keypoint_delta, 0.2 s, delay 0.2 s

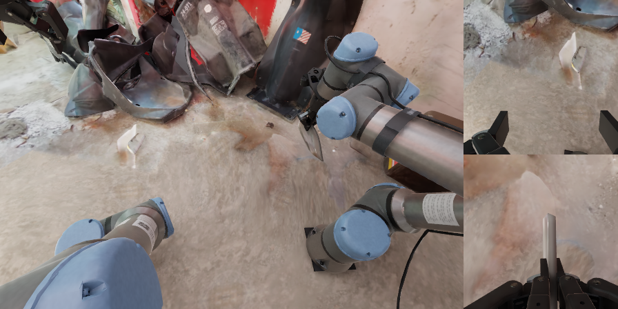R 285 535 483, 1 99 13, 96 -5 28, 7. L -400 236 418, -28 93 24, 96 25 14, 87. Camera 749, 2 83 56, 100 -3 0

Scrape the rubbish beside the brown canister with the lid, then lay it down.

R488494506505500502492501498 L500500500504501501496499499
